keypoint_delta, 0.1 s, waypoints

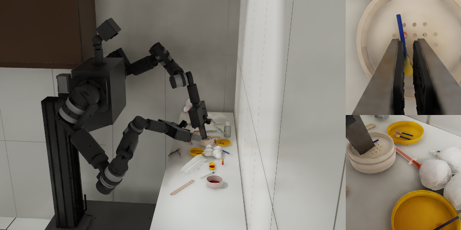R 92 714 1683, 76 41 51, 56 0 -83, 80. L 151 766 1792, 24 97 -8, -29 0 -96, 5. Camera 800, 0 34 94, 100 0 0

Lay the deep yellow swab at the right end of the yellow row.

R500501499504496498499497505 L500488500501499504498499496
